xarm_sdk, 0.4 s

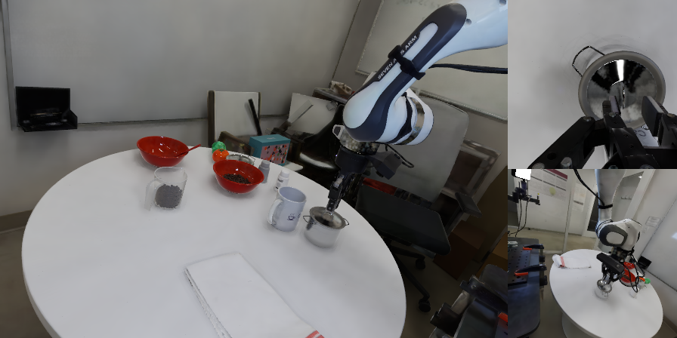R 522 -214 107, 0 1 -100, -21 98 1, 30. Camera 249 494 483, 56 -72 -42, -69 -68 24
arm.set_servo_cartesian([522.0, -214.5, 107.1, 179.6, -0.2, -167.7])
arm.set_gripper_position(286)

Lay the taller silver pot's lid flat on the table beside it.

arm.set_servo_cartesian([524.9, -216.2, 92.6, 180.0, -0.5, -165.1])
arm.set_gripper_position(285)
